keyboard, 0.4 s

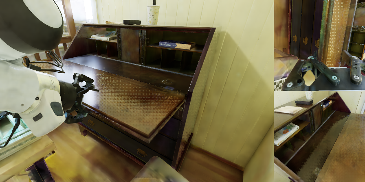R -149 248 385, 32 59 74, 23 -81 54, 71. Camera 285, 0 47 88, 100 -1 0

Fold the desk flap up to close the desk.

> d7 r41 w9 k1 j1 x1
